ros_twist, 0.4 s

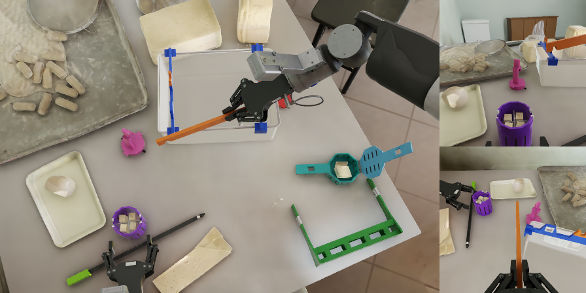R 493 -121 172, 5 84 -54, 100 -6 1, 7. L 347 159 47, 92 -23 -31, -24 -97 0, 70. Camera 181 27 968, 30 -12 -94, -38 -93 0

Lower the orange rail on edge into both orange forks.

right_twist: {linear: {x: -0.001, y: -0.002, z: 0.000}, angular: {x: 0.16, y: -0.02, z: 0.00}}
right_gripper: {position: 0.000}
left_twist: {linear: {x: 0.000, y: 0.000, z: 0.000}, angular: {x: 0.00, y: 0.00, z: 0.00}}
left_gripper: {position: 0.070}
